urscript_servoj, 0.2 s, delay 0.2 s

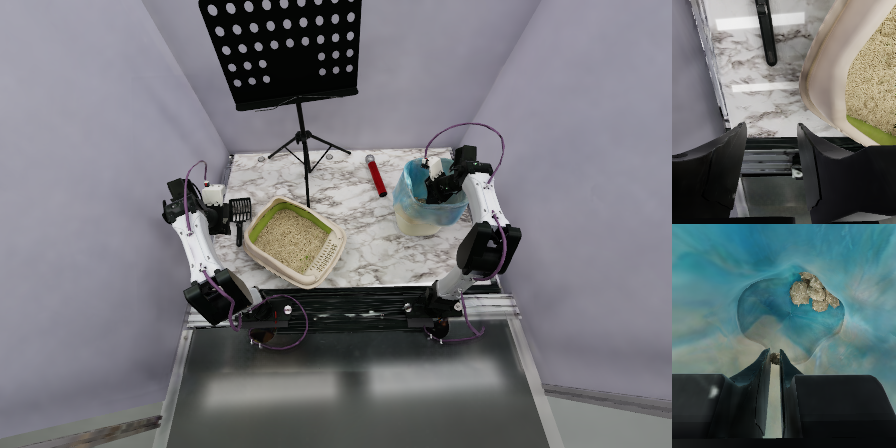R joints -11 95 86 -61 -27 -47, 362 -315 175, 38 39 -84, 67 -74 -5, 9. L joints 30 75 75 -67 12 29, 238 427 203, 43 3 -90, -2 -100 -4, 49. Camera -156 27 961, 47 1 -88, -2 -100 -2
servoj([-0.1862, 1.6601, 1.4946, -1.0582, -0.4639, -0.8189]) # right
rq_move(228) # right
servoj([0.5160, 1.3103, 1.3080, -1.1629, 0.2022, 0.5085]) # left
rq_move(104) # left

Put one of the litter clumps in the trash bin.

servoj([-0.1465, 1.7254, 1.2947, -0.8232, -0.3763, -0.9239]) # right
rq_move(255) # right
rq_move(102) # left
